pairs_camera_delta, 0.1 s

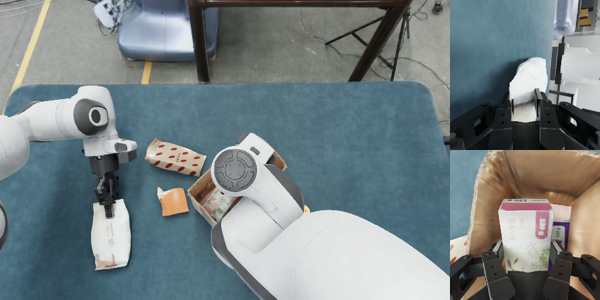R 37 68 810, 7 11 99, 78 61 -12, 57. L -313 164 848, 10 99 12, 5 11 -99, 24. Camera 888, -1 -39 -92

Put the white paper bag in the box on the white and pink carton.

R: rotation rx=+0.0 ry=+0.0 rz=-0.1 grip=+6 | L: position x=-1 y=-4 z=-15 rotation rx=+1.6 ry=+0.0 rz=+0.0 grip=-24
